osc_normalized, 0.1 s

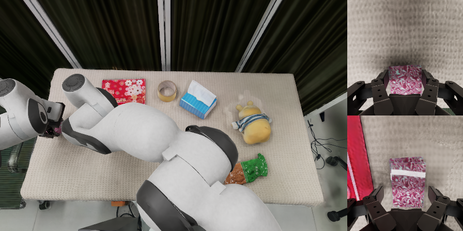R 485 289 17, -1 0 -100, -100 2 1, 76. L 452 471 31, 0 0 -100, -100 3 0, 54. Camera 168 10 878, 39 -3 -92, 3 -100 5

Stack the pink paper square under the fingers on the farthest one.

[0.001, -0.003, 0.000, 0.000, 0.000, 0.000, -0.80, 0.000, 0.000, 0.000, 0.000, 0.000, 0.000, 0.15]
